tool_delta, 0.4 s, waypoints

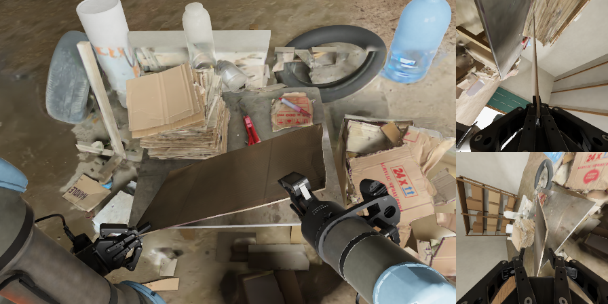R 61 558 347, -31 52 80, 36 84 -40, 53. L -251 702 364, 84 -11 52, -36 -84 41, 4. Camera 864, -8 77 63, 100 10 0

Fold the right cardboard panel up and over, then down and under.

R507501514500500499495 L500500500500500500497
